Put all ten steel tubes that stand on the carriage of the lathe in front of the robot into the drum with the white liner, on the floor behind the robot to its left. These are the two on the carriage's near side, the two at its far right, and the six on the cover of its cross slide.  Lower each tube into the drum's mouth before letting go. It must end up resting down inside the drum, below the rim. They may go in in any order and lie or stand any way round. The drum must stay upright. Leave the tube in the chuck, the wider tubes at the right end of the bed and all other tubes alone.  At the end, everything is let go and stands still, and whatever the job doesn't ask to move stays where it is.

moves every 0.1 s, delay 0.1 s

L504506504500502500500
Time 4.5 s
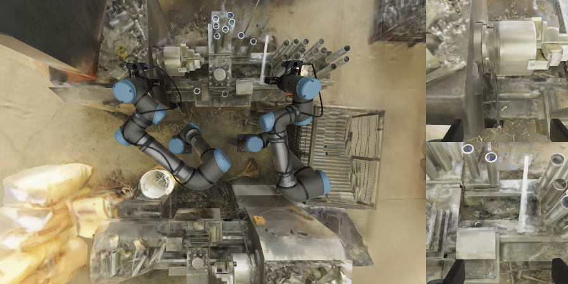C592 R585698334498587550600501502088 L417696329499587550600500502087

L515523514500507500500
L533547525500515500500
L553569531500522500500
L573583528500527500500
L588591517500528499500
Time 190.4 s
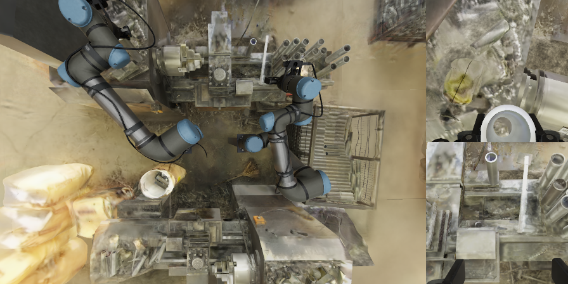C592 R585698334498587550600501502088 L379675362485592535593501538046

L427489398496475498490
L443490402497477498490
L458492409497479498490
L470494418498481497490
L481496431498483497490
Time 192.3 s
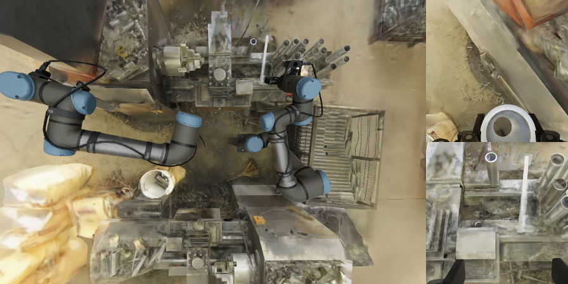C592 R585698334498587550600501502088 L338676296476596517555500583046

L405564443499481497490
L400577424499478497490
L402590403499475497490
L439560433499484498490
L447568420499483497490
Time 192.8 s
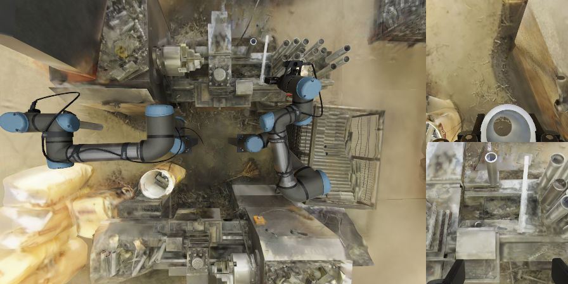C592 R585698334498587550600501502088 L300706265476597508528499596046

L450583397500479497490
L458575406500481497490
L473578402500481497490
L485592385500478496490
L489582396500480497490
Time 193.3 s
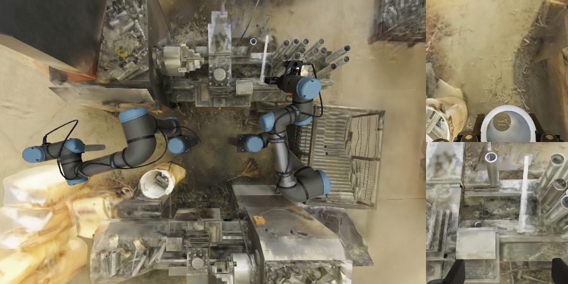C592 R585698334498587550600501502088 L283738224478598501500499600046

L507582400501481497490
L523592390501478497490
L524581402501480496490
L537577413501481497490
L552584411501479498490
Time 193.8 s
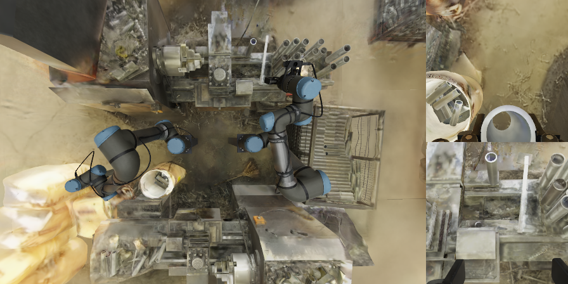C592 R585698334498587550600501502088 L289777175484599495467499594046

L549574422501482497490
L554567438501483497490
L564568441501482498490
L590588427502476497490
L584574447502479497490
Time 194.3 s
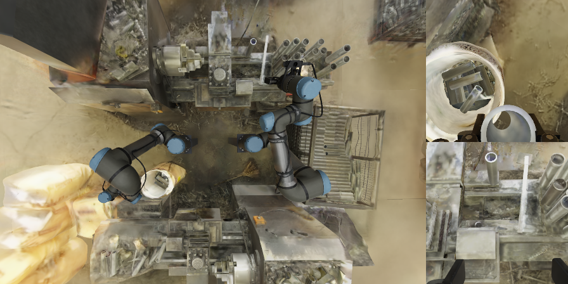C592 R585698334498587550600501502088 L316812141490599493440500580046

L575562463502482497490
L563549477501485498490
L547535486501489499490
L529521494501493499490
L513509498501497500490
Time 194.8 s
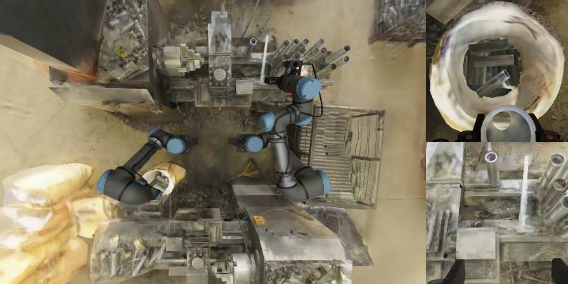C592 R585698334498587550600501502088 L346836127494600493422500563046

L504503501
L501502501
hold
hold
hold
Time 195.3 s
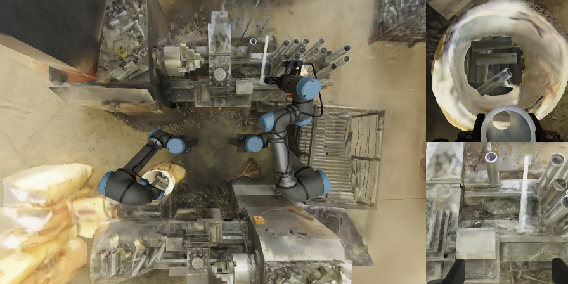C592 R585698334498587550600501502088 L348837127494600493421500561046

hold
L499506498
L495524491
L490549483
L486575478
L487594481
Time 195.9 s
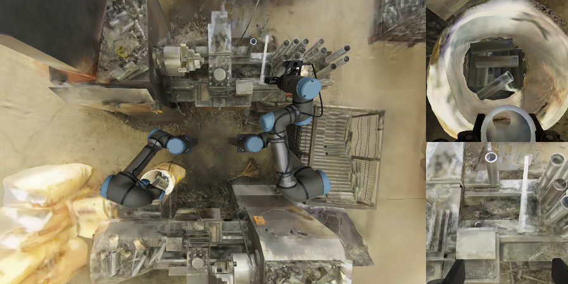C592 R585698334498587550600501502088 L345852122494600493421500561046

L490605487
L495607496
L499599504
L501581509
L502552508
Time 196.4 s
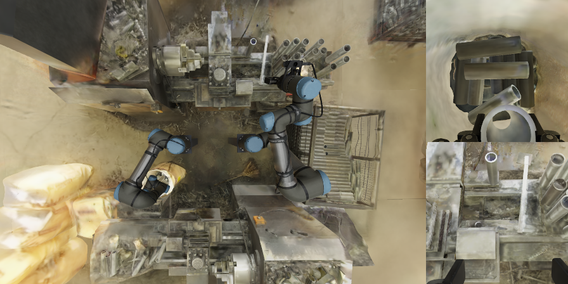C592 R585698334498587550600501502088 L343894120494600493421500561046

L501523504
L500506500
hold
hold
hold
